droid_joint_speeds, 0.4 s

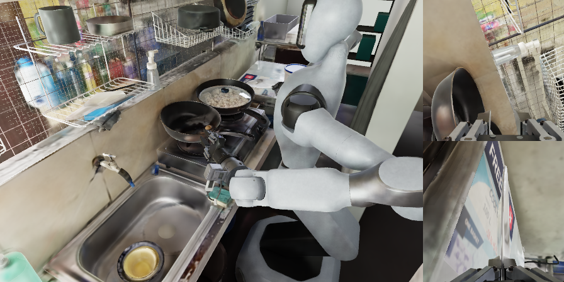R joints -25 -15 -66 113 42 -26 55, 318 -702 287, 68 -68 -25, 18 -18 97, 3. L joints 154 -51 -95 -134 -124 27 37, 299 271 487, 79 -61 1, -22 -27 94, 30. Camera -82 953 998, 37 -73 -57, -89 -46 0

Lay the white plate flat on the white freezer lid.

[-0.01, 0.05, -0.03, -0.04, 0.01, 0.01, 0.03, 1.00, 0.00, 0.00, 0.00, 0.00, 0.00, 0.00, 0.00, 0.66]
